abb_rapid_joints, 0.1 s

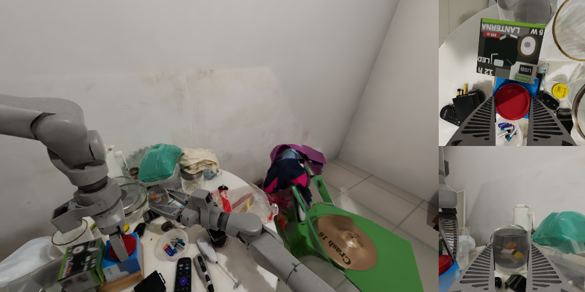R joints -40 -11 -37 -82 15 6 34, 506 243 152, 37 93 0, 93 -37 0, 69. L joints -93 63 159 -129 100 -61 14, 352 316 121, 0 0 -100, 85 52 0, 70. Base. Camera 42 23 642, 87 0 -50, 0 -100 -1
T_ROB_R: MoveAbsJ [-40.3,-11.1,-37.5,-82.4,14.8,6.3,33.6], vmax, fine, tool0;
T_ROB_R: g_MoveTo 69.2;
T_ROB_L: MoveAbsJ [-93.1,63.3,159.1,-129.1,100.4,-61.5,14.1], vmax, fine, tool0;
T_ROB_L: g_MoveTo 69.8;
Set_base [0.0,0.0,0.0];

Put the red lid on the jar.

T_ROB_R: g_MoveTo 28.4;
T_ROB_L: MoveAbsJ [-93.4,63.3,159.1,-129.1,100.4,-61.5,14.3], vmax, fine, tool0;
T_ROB_L: g_MoveTo 28.9;
